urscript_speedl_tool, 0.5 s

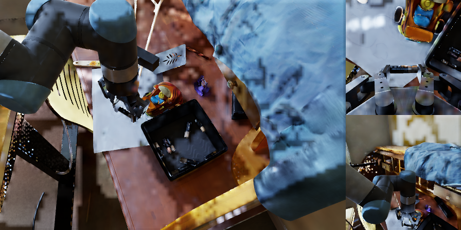R -119 622 330, -7 99 -11, 83 -1 -55, 45. Camera 704, 0 89 46, 100 0 0

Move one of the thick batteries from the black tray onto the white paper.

speedl(in_tool([0.007, -0.075, 0.093, -0.03, -0.01, -0.38]), a=5)
rq_move(240)
